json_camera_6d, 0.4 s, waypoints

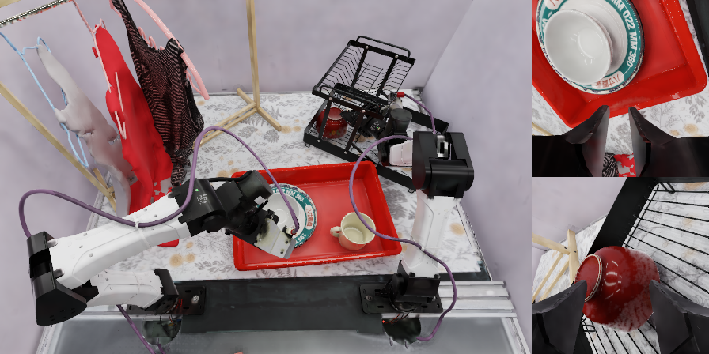R 284 -203 1011, -40 -68 61, 68 23 70, 65. L -27 117 719, 45 36 82, -43 89 -16, 21. Camera 850, -3 -52 -86
{"right": {"position": [0.284, -0.203, 1.011], "rotation": [0.613, -0.699, -0.368, 0.678, 0.227, 0.699], "gripper": 0.065}, "left": {"position": [-0.027, 0.117, 0.719], "rotation": [0.787, 0.277, -0.551, -0.426, 0.891, -0.159], "gripper": 0.021}}

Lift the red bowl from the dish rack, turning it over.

{"right": {"position": [0.281, -0.198, 1.027], "rotation": [0.619, -0.695, -0.366, 0.678, 0.237, 0.695], "gripper": 0.066}, "left": {"position": [-0.027, 0.117, 0.719], "rotation": [0.789, 0.276, -0.549, -0.426, 0.890, -0.164], "gripper": 0.022}}
